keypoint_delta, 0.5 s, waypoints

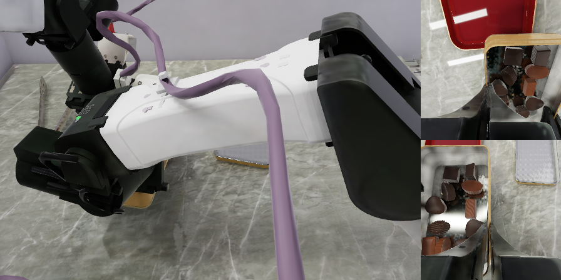R -95 399 384, 18 43 88, 98 -1 -20, 4. L -191 395 472, 7 93 36, 98 1 -19, 2. Camera 516, -1 68 73, 100 2 0

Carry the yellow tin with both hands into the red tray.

R485500685485500500476502505 L481507679497497507505497504
